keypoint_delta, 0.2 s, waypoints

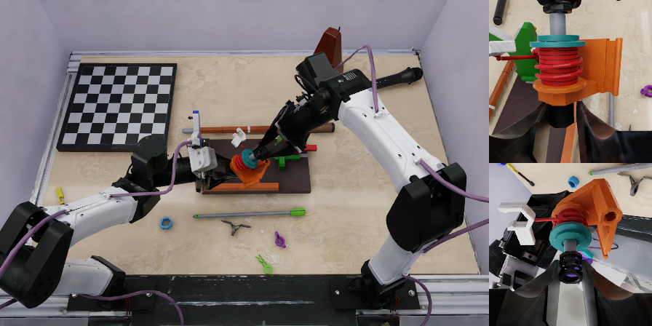R 32 730 424, -65 76 -2, 66 55 -52, 21. L -37 799 418, 96 14 23, 21 17 -96, 25. Camera 957, -1 88 48, 100 1 0

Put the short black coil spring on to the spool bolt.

R499498499509508498495496510 L500500500498498512502502489
